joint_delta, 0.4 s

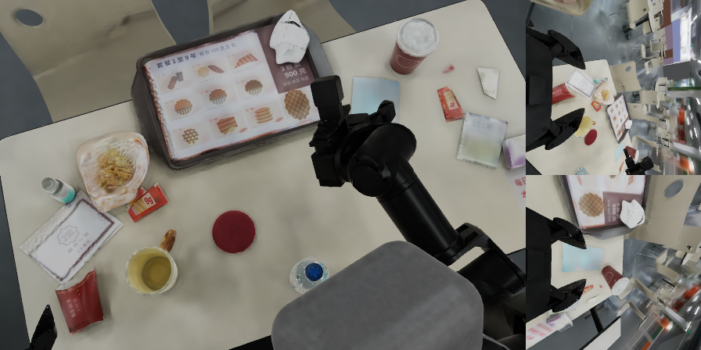R joints -14 -8 20 -103 -47 65 -81, 485 -249 101, 51 -58 -63, -31 -82 49, 75. L joints 32 8 61 -140 1 44 -77, 275 448 256, 77 -30 -56, -39 -92 -3, 92. Camera 153 75 1140, 23 -7 -97, -28 -96 0

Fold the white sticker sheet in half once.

R560476447387444504517518
